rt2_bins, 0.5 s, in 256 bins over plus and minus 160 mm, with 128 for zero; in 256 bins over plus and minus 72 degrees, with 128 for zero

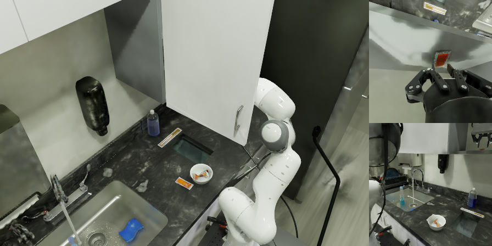R 601 -393 514, 70 12 -70, -17 99 0, 47. Camera -178 678 1419, 41 -59 -70, -82 -57 0

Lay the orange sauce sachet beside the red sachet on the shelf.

0 103 132 154 129 129 132 64
